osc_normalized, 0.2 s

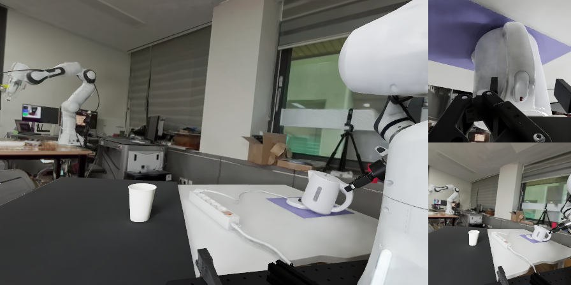R 527 -467 138, 61 40 -68, -58 81 -4, 68. Camera -168 338 311, 96 -27 -4, -27 -96 10

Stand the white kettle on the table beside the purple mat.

[0.023, 0.010, -0.030, 0.000, 0.000, 0.000, -0.55]
